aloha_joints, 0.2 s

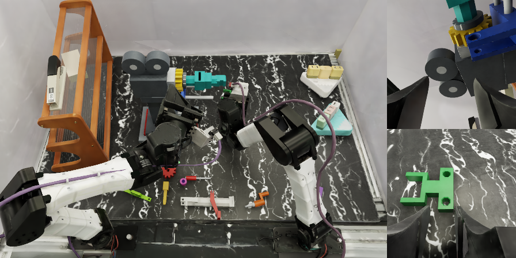R joints 33 127 61 46 44 14, 490 -122 22, 94 -22 -25, -22 -97 0, 32. L joints -57 72 45 23 -48 105, 311 88 297, 98 -17 -6, 0 33 -94, 58. Camera -172 -4 921, 52 4 -85, 2 -100 -4
[-1.001, 1.263, 0.786, 0.394, -0.837, 1.838, 0.66, 0.575, 2.221, 1.069, 0.800, 0.769, 0.249, 0.37]

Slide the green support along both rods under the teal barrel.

[-1.001, 1.263, 0.786, 0.394, -0.837, 1.838, 0.66, 0.556, 2.241, 1.087, 0.804, 0.736, 0.245, 0.36]
